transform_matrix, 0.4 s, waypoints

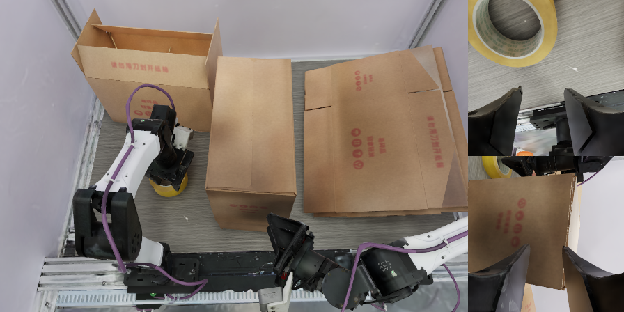R 41 22 305, 53 82 -21, 25 9 96, 40. L 231 290 108, 9 -1 -100, -33 -94 -2, 49. Camera -148 64 963, 47 4 -88, 0 -100 -5
right matrix: -0.808 0.253 0.532 0.041 0.567 0.087 0.819 0.022 0.160 0.964 -0.214 0.305; gripper: 0.040
left matrix: 0.940 -0.327 0.094 0.231 -0.327 -0.945 -0.010 0.290 0.092 -0.022 -0.996 0.108; gripper: 0.049

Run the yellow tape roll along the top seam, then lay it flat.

right matrix: -0.808 0.253 0.533 0.041 0.567 0.087 0.819 0.022 0.161 0.964 -0.214 0.306
left matrix: 0.939 -0.293 0.181 0.220 -0.288 -0.956 -0.054 0.296 0.188 -0.002 -0.982 0.145; gripper: 0.050
